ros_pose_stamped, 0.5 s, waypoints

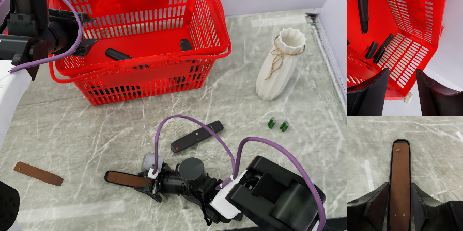R 239 92 18, 21 94 -26, 98 -22 0, 35. L 533 194 280, 77 -16 -62, 61 -13 78, 46. Camera 14 0 870, 44 0 -90, -1 -100 0
right_pose: {position: {x: 0.2393, y: 0.0919, z: 0.0178}, orientation: {x: -0.619, y: -0.499, z: -0.474, w: 0.379}}
right_gripper: {position: 0.0347}
left_pose: {position: {x: 0.5328, y: 0.1944, z: 0.2800}, orientation: {x: 0.699, y: 0.568, z: 0.273, w: 0.338}}
left_gripper: {position: 0.0462}

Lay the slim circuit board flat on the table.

right_pose: {position: {x: 0.2393, y: 0.0918, z: 0.0178}, orientation: {x: -0.619, y: -0.499, z: -0.474, w: 0.379}}
right_gripper: {position: 0.0000}
left_pose: {position: {x: 0.3508, y: 0.1999, z: 0.2754}, orientation: {x: 0.743, y: 0.608, z: 0.147, w: 0.236}}
left_gripper: {position: 0.0460}
